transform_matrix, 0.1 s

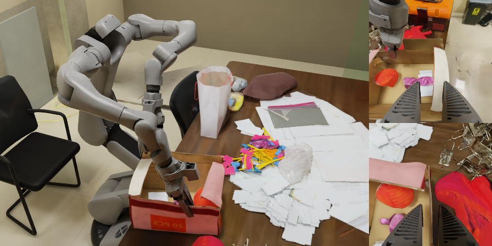R 550 -443 136, 36 9 -93, 25 -97 0, 39. L 332 -320 259, 12 -50 -86, -97 -25 1, 56. Camera 902 -1456 1265, -29 77 -56, 94 35 0
right matrix: 0.899 0.252 0.358 0.550 0.235 -0.968 0.091 -0.443 0.370 0.003 -0.929 0.136; gripper: 0.039
left matrix: 0.214 -0.969 0.121 0.332 -0.832 -0.246 -0.498 -0.320 0.513 0.006 -0.859 0.259; gripper: 0.056

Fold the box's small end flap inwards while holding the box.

right matrix: 0.899 0.252 0.359 0.550 0.235 -0.968 0.089 -0.443 0.370 0.004 -0.929 0.136; gripper: 0.040
left matrix: 0.214 -0.969 0.121 0.332 -0.832 -0.246 -0.498 -0.320 0.512 0.006 -0.859 0.259
